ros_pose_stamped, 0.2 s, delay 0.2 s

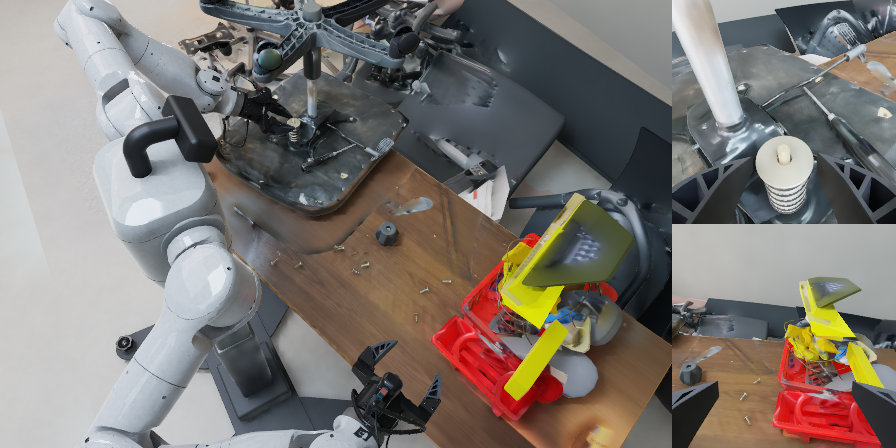R 258 -420 331, 89 36 -29, 38 -92 2, 90. L 380 377 162, 78 -26 -57, -31 -95 0, 54. Camera 6 -584 1216, 26 47 -84, 88 -48 0
right_pose: {position: {x: 0.2575, y: -0.4197, z: 0.3311}, orientation: {x: -0.787, y: -0.164, z: -0.585, w: 0.107}}
right_gripper: {position: 0.0896}
left_pose: {position: {x: 0.3803, y: 0.3772, z: 0.1619}, orientation: {x: 0.876, y: -0.140, z: 0.456, w: 0.073}}
left_gripper: {position: 0.0538}

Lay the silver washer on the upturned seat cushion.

right_gripper: {position: 0.0894}
left_pose: {position: {x: 0.3882, y: 0.3736, z: 0.1574}, orientation: {x: 0.875, y: -0.140, z: 0.458, w: 0.073}}
left_gripper: {position: 0.0466}
